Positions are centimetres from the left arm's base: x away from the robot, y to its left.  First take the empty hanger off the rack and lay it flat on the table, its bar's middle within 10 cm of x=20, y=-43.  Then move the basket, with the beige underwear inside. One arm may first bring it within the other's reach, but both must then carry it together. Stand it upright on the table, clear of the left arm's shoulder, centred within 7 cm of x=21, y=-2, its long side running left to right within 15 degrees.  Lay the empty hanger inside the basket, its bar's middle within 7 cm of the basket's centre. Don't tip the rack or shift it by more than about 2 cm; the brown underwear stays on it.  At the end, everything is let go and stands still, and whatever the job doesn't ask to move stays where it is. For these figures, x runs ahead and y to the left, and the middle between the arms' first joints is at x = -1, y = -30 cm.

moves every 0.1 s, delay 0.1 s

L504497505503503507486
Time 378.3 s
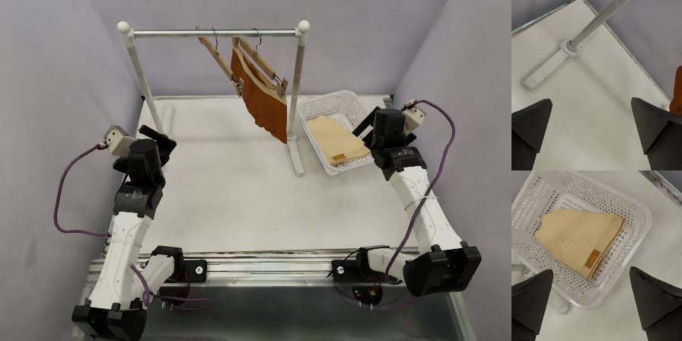C560 R585677386537551578577530444086 L417669370457534584565447554084

L508493510505507514486
L514486518511513526490
L517475525516516536500
L519465531522520544500
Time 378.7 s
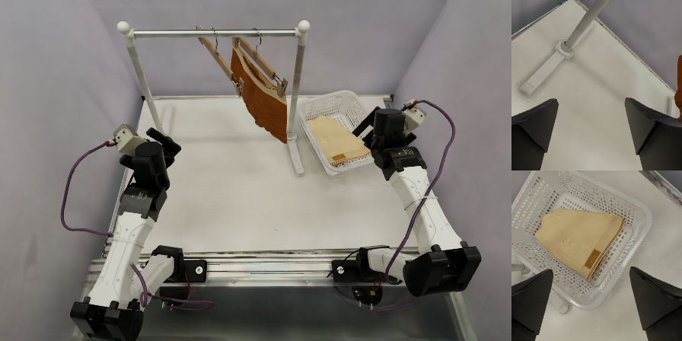C560 R585677386537551578577530444086 L422672373464525590579457544072

L522455534526522549500
L525450536528524551500
L530448536529527553500
L532447535530528554500
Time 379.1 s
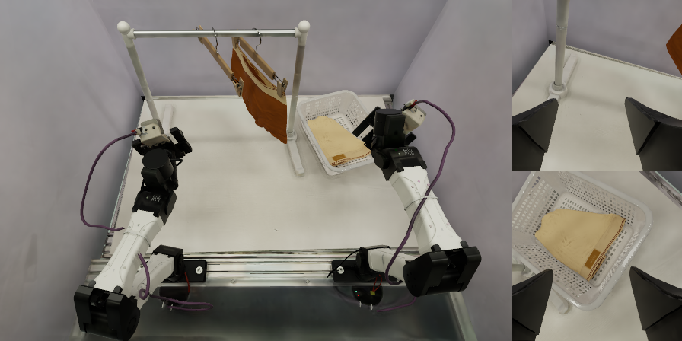C560 R585677386537551578577530444086 L428667384482497598598492517072

L532446532531529555500
L536447529531530555500
L540450526531531555500
L542447524532532555500
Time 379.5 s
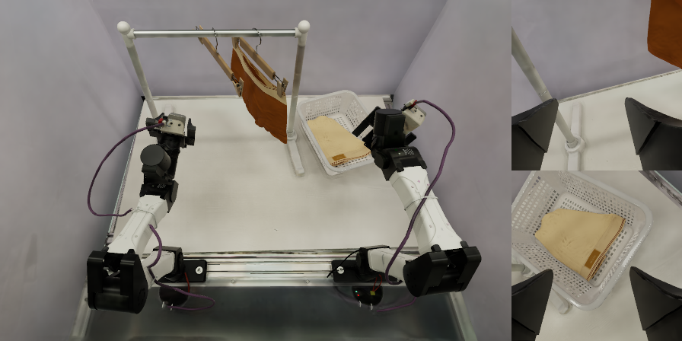C560 R585677386537551578577530444086 L435663396516480597593537492072

L542441522534533555500
L542442520534533555500
L541450519532533556500
L539461517529531553500
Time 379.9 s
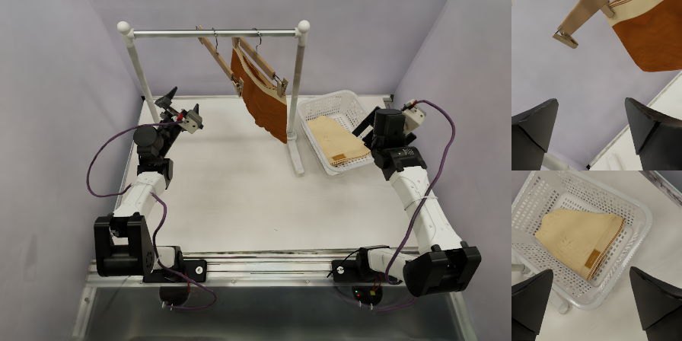C560 R585677386537551578577530444086 L444649406556475579559579483072

L535473516524528550500
L528488512517522540500
L521497509511517531500
L513505505506512522500
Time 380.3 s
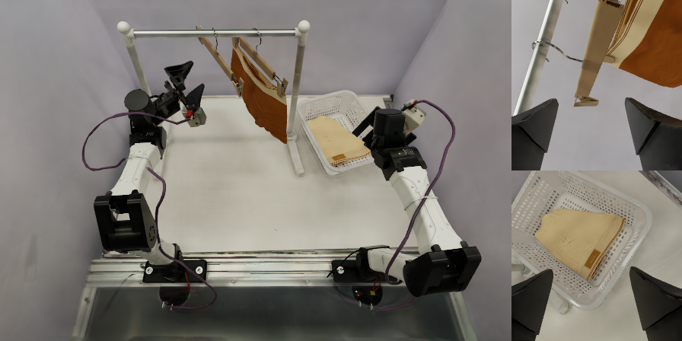C560 R585677386537551578577530444086 L454639412582489557516599496072

L509506505503509516500
L506505505502507512500
L504502505502506510500
L502501503501504507500
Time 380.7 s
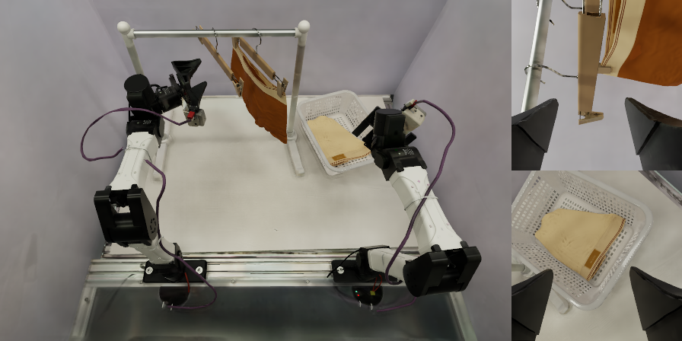C560 R585677386537551578577530444086 L455640414586497551505600498072

L501501501501502505500
hold
hold
L500497500
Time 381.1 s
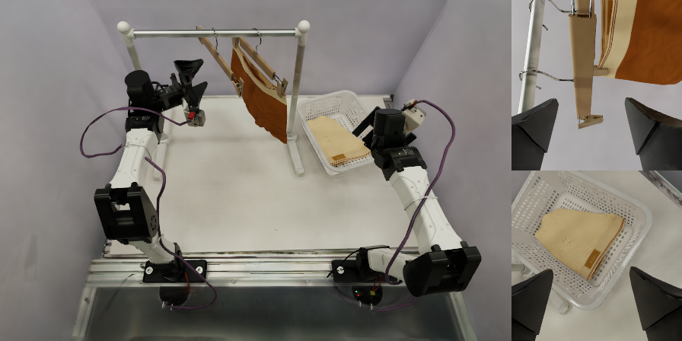C560 R585677386537551578577530444086 L456641414586500550501600498072

L500496500
L499495500
L499495500
L499495500
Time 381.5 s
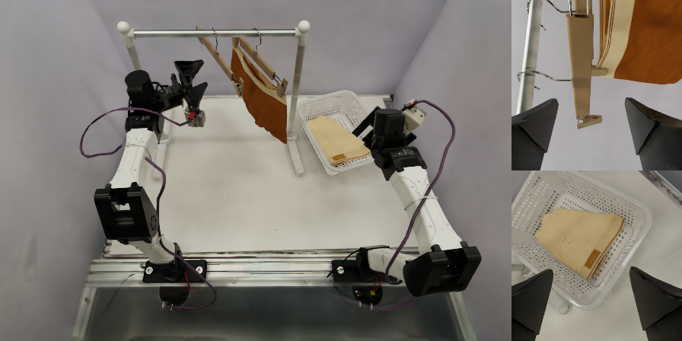C560 R585677386537551578577530444086 L456641414586500550501600498072

L499495500
L500495500
L499495500
L499496501
L499498501
L499498501
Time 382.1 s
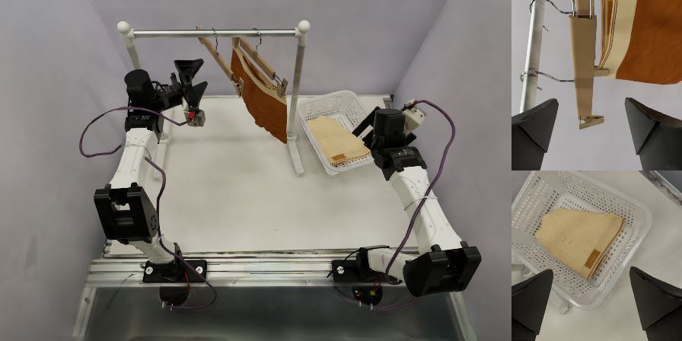C560 R585677386537551578577530444086 L456641414587500550500600499072

L499498501
L499498501
L499498501
hold
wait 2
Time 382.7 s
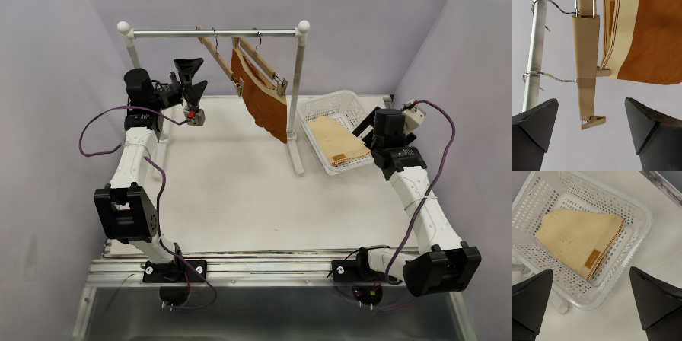C560 R585677386537551578577530444086 L456640414587500550500600499072

L509498501
L520495502500499500500
L533493506
L541493510500497500500
L537497515499496500500
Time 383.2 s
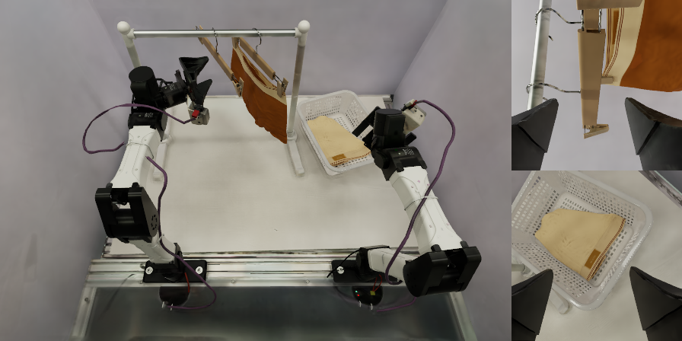C560 R585677386537551578577530444086 L464637414588500547500600500072

L527501519498495500500
L516503518499494500478
L511502515499495500478
L506501509500495500460
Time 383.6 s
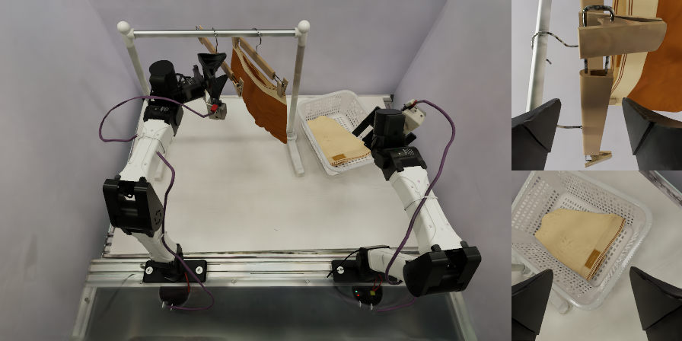C560 R585677386537551578577530444086 L472639418587501549500600498051

L504497505501497500460
L503497502501497500460
L502499501500498499472
L502501502499498499473
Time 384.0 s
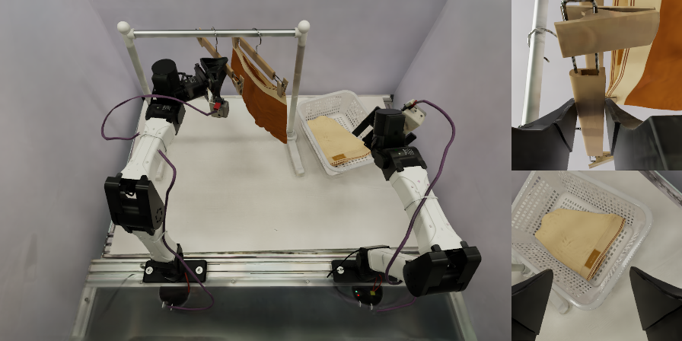C560 R585677386537551578577530444086 L472638419587501550500600499028

L502501502499498499473
L502501502
L503492500
L503483498
L504475491
L505469484
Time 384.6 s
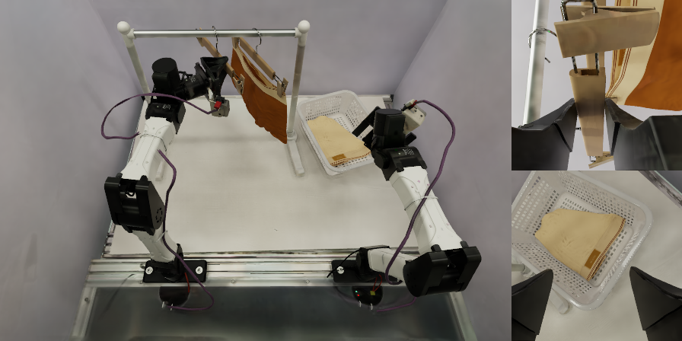C560 R585677386537551578577530444086 L473635419587501550500600498028

L508474469
L511477455
L513479436501499502490
L514485424499499506490
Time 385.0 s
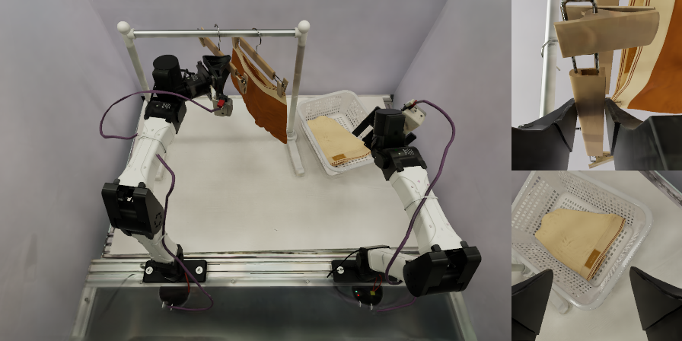C560 R585677386537551578577530444086 L476632411587503550499600495028

L515497418494498514490
L516512417490497522490
L518538423484497529490
L519553430482496533490
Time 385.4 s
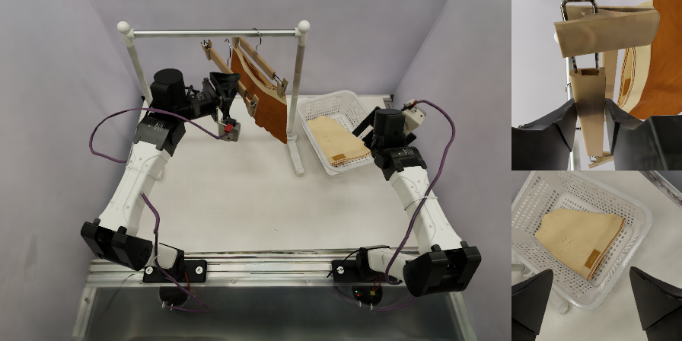C560 R585677386537551578577530444086 L485629384587518547485598490028

R500504500497502502486 L518570443481495536490
R501508500494504505486 L516580453482494537490
R501516500488508509489 L513582464484494536490
R500518501485511513500 L514583473486493534490
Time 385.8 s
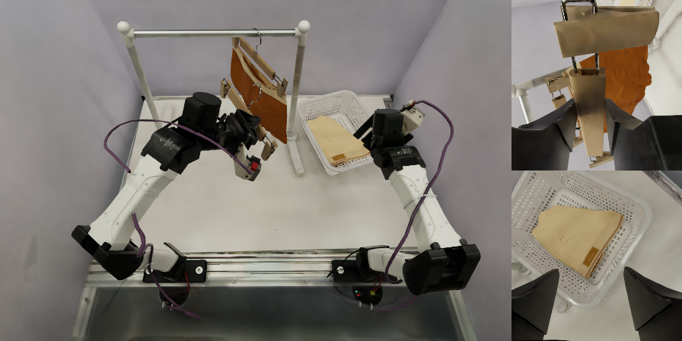C560 R585681386537557574576528441073 L496649365576554537453584473028

R502517501483514516500 L516585478486493533490
R504520498481517518500 L518588479485493532490
R504523495479518519500 L518587477485493532490
R502525493478518519500 L518586476485493531490
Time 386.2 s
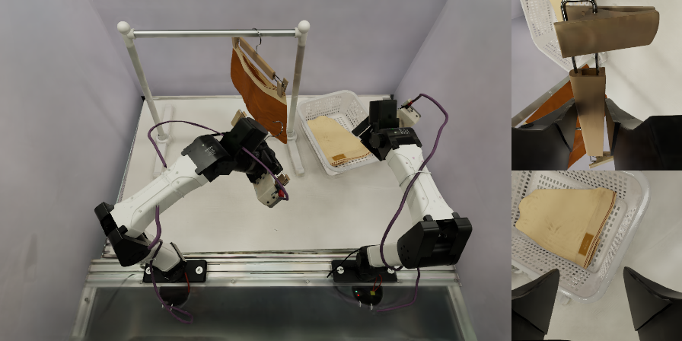C560 R585688389536574557563526427072 L505674356553581526429559462028

R501526491478518519500 L519583474485494530490
R501525491477518519500 L520578473486494529490
R500522491479517518500 L521572473487495527490
R500519491480516517500 L522568473488495526490
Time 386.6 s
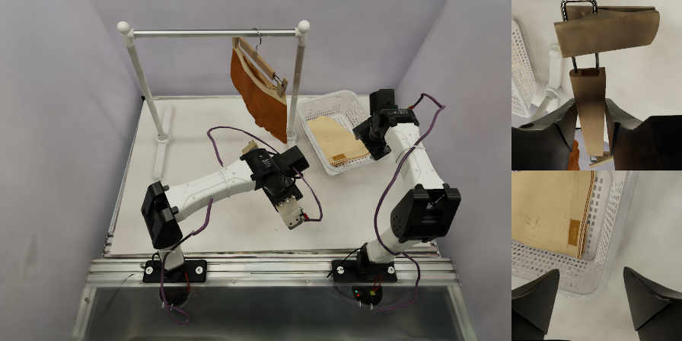C560 R586699389528591531544516412072 L516705346520597509414522454028

R499514490484513514500 L516562476490496522490
R499508490487511511500 L511557479492496518490
R499503491491508508500 L504550483494496513490
R499499493493506506500 L503545486496497508490
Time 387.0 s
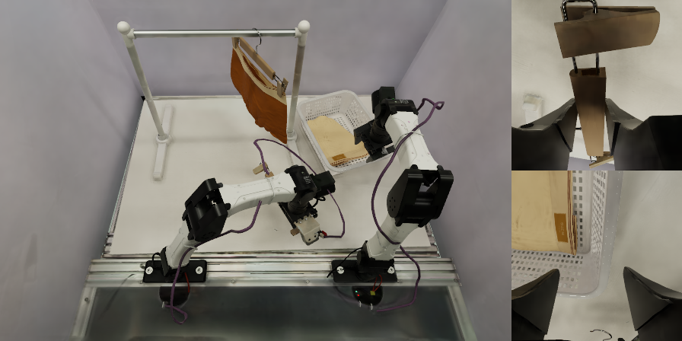C560 R586703388521596518536510407072 L521723341503600501413503451028

R500498494494505504500 L504542490499497504490
R502497496495505503500 L505544491
R502497496496504502500 L501540491
R503496496497503502500 L500535492
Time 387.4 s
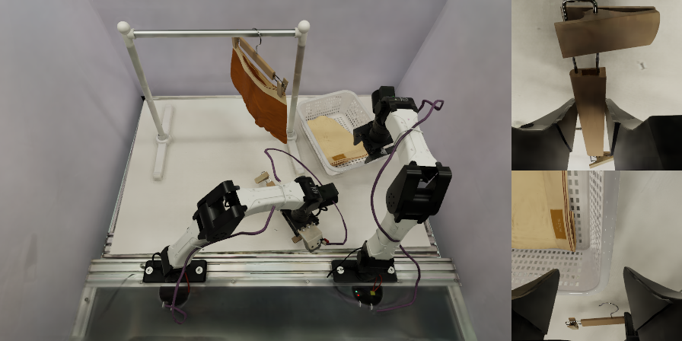C560 R585704388519597515533508406072 L523735339500600500413500450028

R503495496498503501500 L499525494
R504495497498503501500 L498517495
R504495497498503500500 L496512495500499502533
R504495497 L494509495499500502533
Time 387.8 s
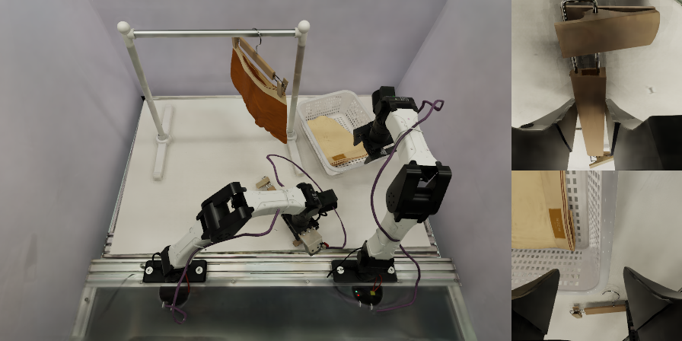C560 R585704387518597514533508406072 L525740339502600501414502449028

R504495498 L492508495499500503531
R504495498 L492508494499500503500
R504495498 L491508494499500504500
R504496497 L490508494499500504500
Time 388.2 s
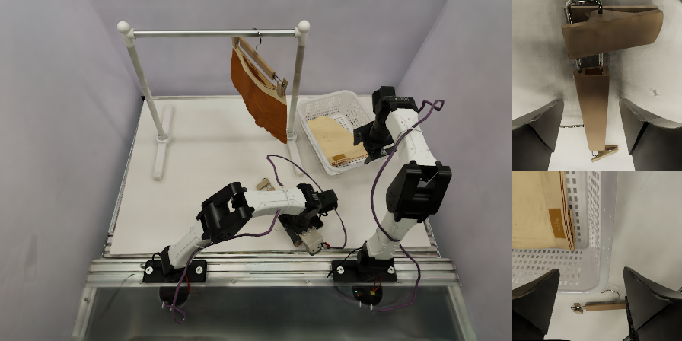C560 R585704387518597514532508406072 L525740339503600501414503449060

R504496498 L490508494499500504500
R503496498 L490508494499500504500
R503497498 L490508494499500504500
R503497498 L490508494499500504500
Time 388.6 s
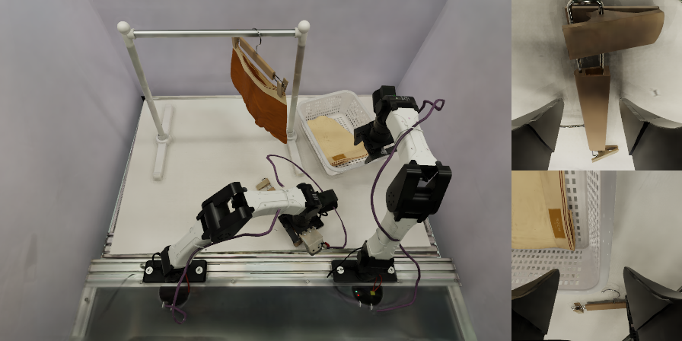C560 R585704387518597514532507405072 L525740339503600501414503449060

R503497498 L490508494499500504500
R503497498 L491506494499500504500
R503497498 L494504496
R503498498 L495503497
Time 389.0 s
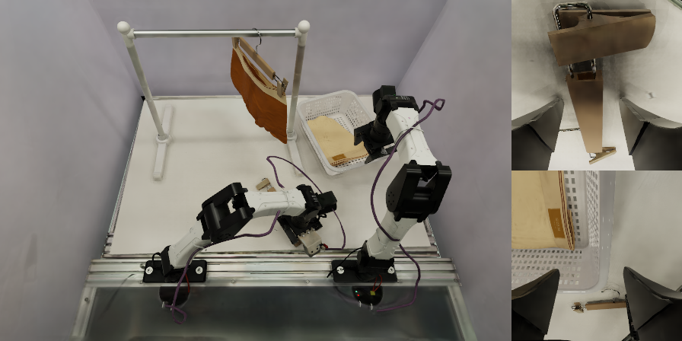C560 R585703387518597513531507405072 L524741338501600501414501450060

R503499498 L495503497
R503499498 L495503497
R502499498 L495503497
R502499498 L495503497
R502499499 L495503497
R502499498 L495503497
R502499498 L495503497
R502499498 L495503497
R502499498 L496503497
R502499498 L495503497
R502499499 L496503497
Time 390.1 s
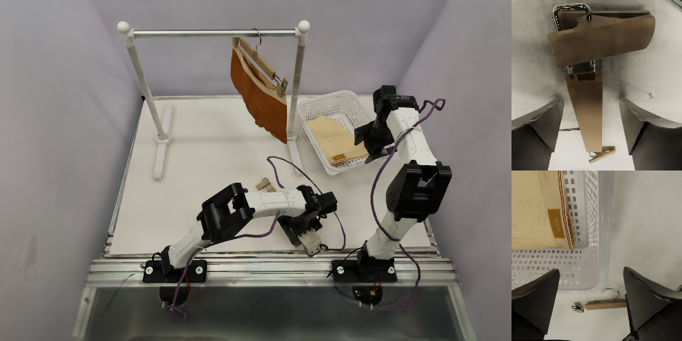C560 R585703387518598513531507405072 L524741338501600502414501450060

R502498500 L495503497
R502499500 L495503497
L496503497
L496503497
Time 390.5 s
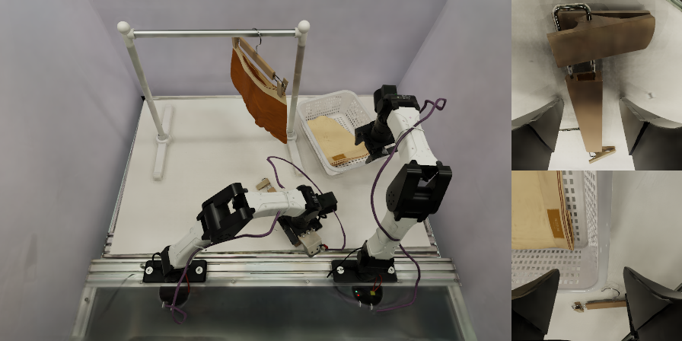C560 R585703387518598512530507405072 L524741338501600502414501450060

L495503497
R503512499 L496489497
R505523498 L496476497
R508538497 L498462500497488498512
R509547499 L505447504497478493512
R509542505503499500500 L513445509497466486509
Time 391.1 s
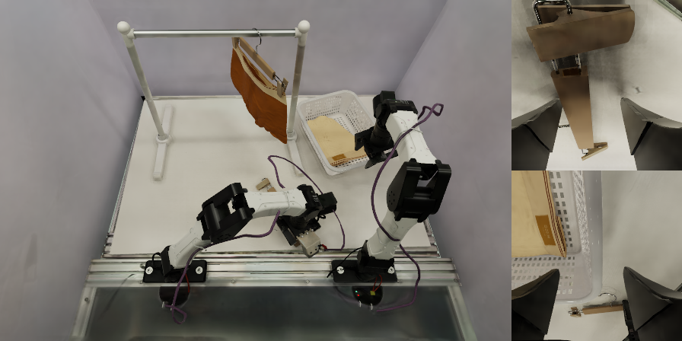C560 R587712384518598507528502404072 L522738337497600500417497444071

R508536511505498500500 L514448511497459483500
R506527512506497500473 L511454513496454482500
R503524510504496500473 L513455514496452481500
R500518507503496500460 L518455513497451478500
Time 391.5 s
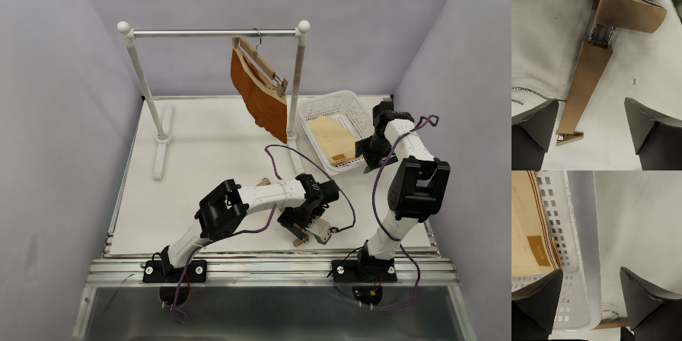C560 R590720385518598510527504404047 L522731339504600498445500416071

R499512504502497500460 L522455514498451477500
R499509502501497500460 L525455515499451475500
R499508500500497500479 L525457517499450475500
R506508487499497500479 L524458518499450476500
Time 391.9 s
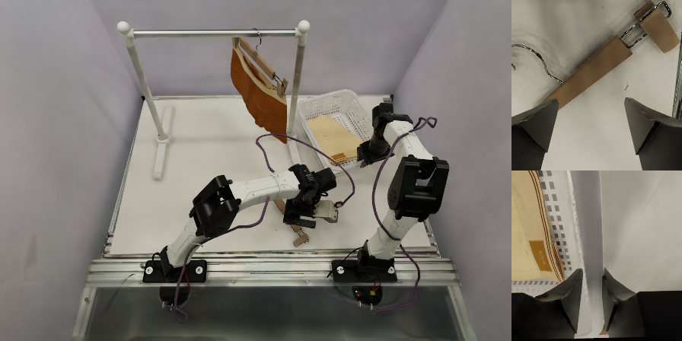C560 R590721387518598512528506404021 L524725342516599502489503401071

R513507476499497500480 L521460518499450477500
R524506456499495500490 L520462518499450477500
R533505438498494499490 L518462519500450478500
R537505425496489499490 L519460522502449478500
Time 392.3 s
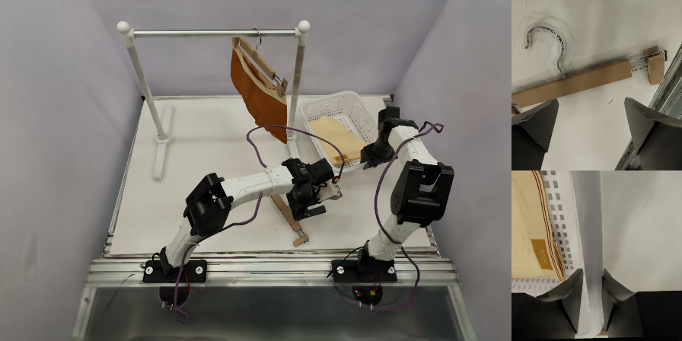C560 R596721381517597516528511405020 L527722343526596508535498406071

R535504422495485498490 L519458525503449477500
R533504424496478498490 L518457526503448477500
R532504425496472498490 L517457527503448478500
R532505430496464498490 L517457528504450478500
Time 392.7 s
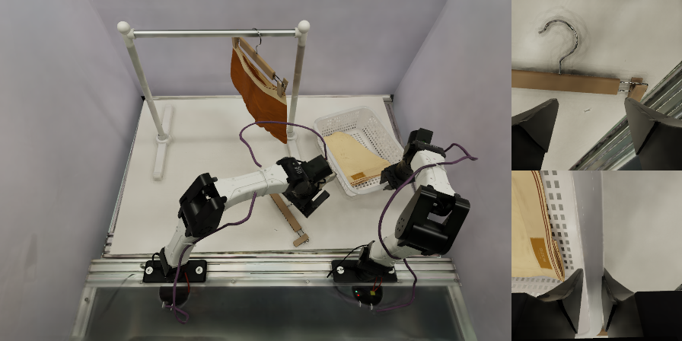C560 R609721359516597517534511407020 L530718345529594520572492432071

R531505437496458498490 L516458527504452479500
R525506452496452498490 L514459526505461481500
R519507463496449499490 L513459523506468482500
R511507477496447499490 L512460521507477484500
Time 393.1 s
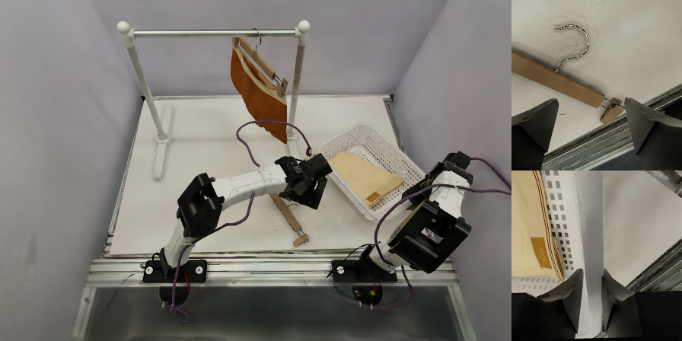C560 R621720344511597522563510423020 L531716348526592530593485467071

R508507487496447499490 L512460519508483486500
R504505499497450498490 L512460518508487487500
R503502506498453498490 L511460518508489488500
R500502507498461497490 L511460518508492488500
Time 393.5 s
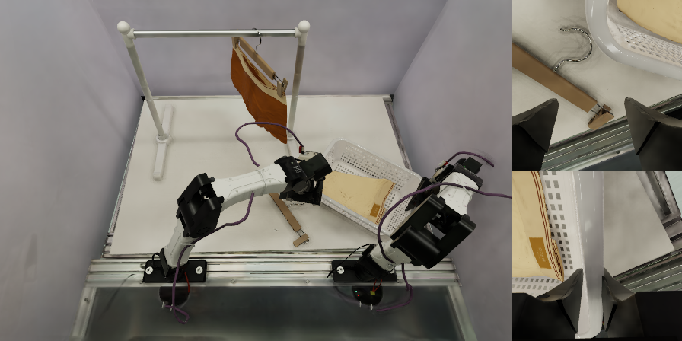C560 R622721343501597523587511452020 L532716349524591532596482478071

R499502508498467497490 L510461517509494489500
R497502506498473497490 L510462516509496490500
R498502504498475497490 L510463517509496490500
R499502501498478497490 L510465517509497490500
